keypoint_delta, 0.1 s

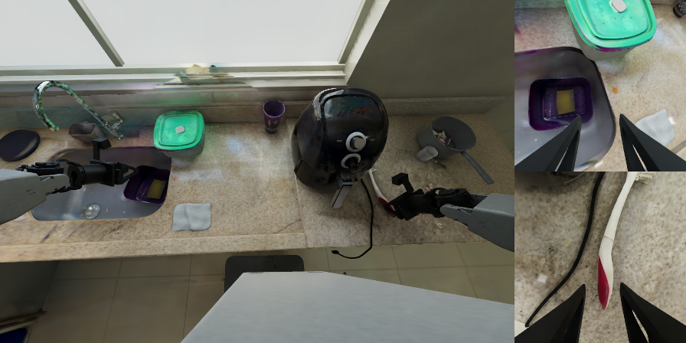R 495 688 181, -11 96 25, 90 0 43, 43. L -430 612 277, 37 80 47, 92 -27 -27, 47. Base. Head 0 65. Camera 736, 1 91 41, 100 -1 0

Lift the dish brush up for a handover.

R501501500496501497504500501 L500500500504499499496501501 B500500500 E500500
